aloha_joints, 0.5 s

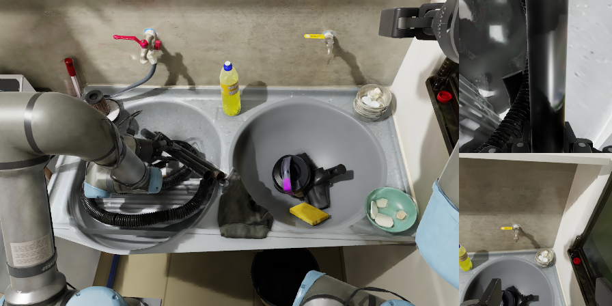R joints 69 -133 80 -90 -83 -13, 260 -229 729, 80 -18 -57, -14 -98 11, 87. L joints 90 -48 124 -192 -131 -64, 560 261 -18, 36 -65 -67, 67 -32 67, 31. Camera -109 -12 996, 55 7 -83, 6 -100 -5
[1.572, -0.844, 2.164, -3.352, -2.293, -1.120, 0.36, 1.201, -2.330, 1.394, -1.568, -1.441, -0.233, 1.00]

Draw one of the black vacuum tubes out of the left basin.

[1.572, -0.891, 2.173, -3.314, -2.293, -1.120, 0.00, 1.201, -2.330, 1.394, -1.568, -1.441, -0.233, 1.00]
